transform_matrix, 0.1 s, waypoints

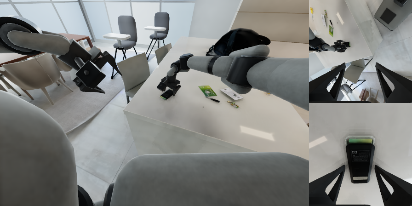R 610 -46 15, 0 1 -100, 68 73 1, 77. L 360 203 264, 27 -44 -86, -50 70 -51, 79. Base. Camera 63 61 459, 71 -1 -71, -2 -100 0
right matrix: -0.732 0.681 0.002 0.610 0.681 0.732 0.006 -0.046 0.002 0.006 -1.000 0.015; gripper: 0.077
left matrix: -0.823 -0.501 0.269 0.360 -0.568 0.698 -0.437 0.203 0.031 -0.512 -0.858 0.264; gripper: 0.079
base: 0.000 0.000 0.000

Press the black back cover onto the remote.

right matrix: -0.728 0.686 -0.004 0.610 0.686 0.728 -0.007 -0.047 -0.002 -0.007 -1.000 0.014; gripper: 0.070
left matrix: -0.822 -0.499 0.273 0.360 -0.569 0.696 -0.438 0.203 0.029 -0.516 -0.856 0.265; gripper: 0.080
